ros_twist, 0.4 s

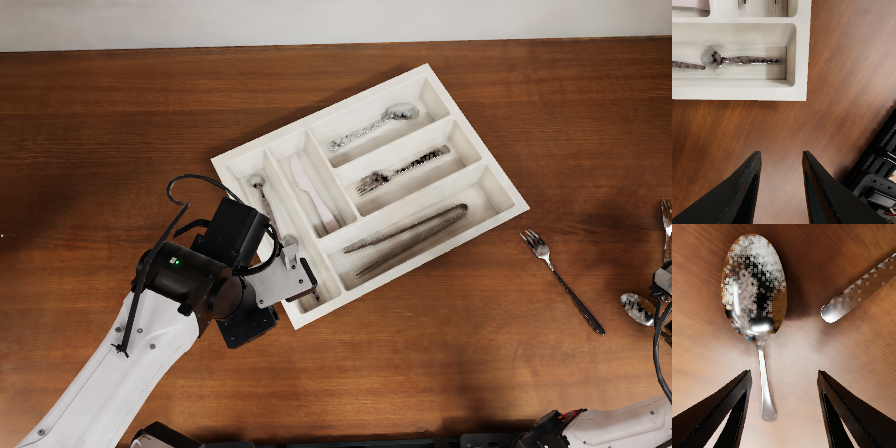R 174 -519 31, 0 -7 -100, 58 -81 5, 55. L 203 135 137, 9 -18 -98, -90 -44 0, 35. Camera 27 35 894, 37 -2 -93, -3 -100 0

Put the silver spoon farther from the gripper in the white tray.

right_twist: {linear: {x: 0.000, y: 0.001, z: 0.000}, angular: {x: 0.00, y: 0.00, z: 0.00}}
right_gripper: {position: 0.056}
left_twist: {linear: {x: 0.000, y: 0.000, z: 0.000}, angular: {x: 0.00, y: 0.00, z: 0.00}}
left_gripper: {position: 0.036}
